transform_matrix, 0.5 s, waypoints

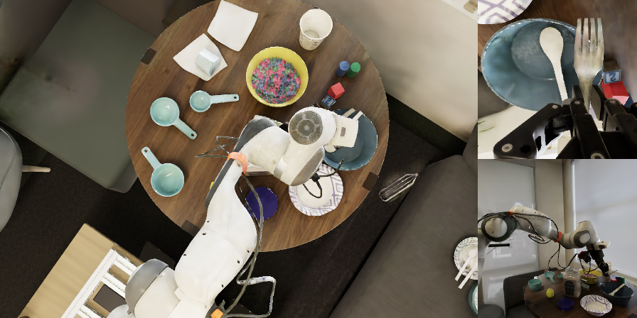R 719 -77 133, 35 -15 -93, 39 92 0, 17. Camera 346 -30 1481, 12 8 -99, 55 -83 0
matrix: -0.852 0.392 0.348 0.719 0.362 0.920 -0.149 -0.077 -0.379 -0.001 -0.926 0.133; gripper: 0.017

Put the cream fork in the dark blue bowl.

matrix: -0.886 0.137 0.444 0.737 0.121 0.991 -0.065 -0.149 -0.449 -0.004 -0.894 0.105; gripper: 0.000
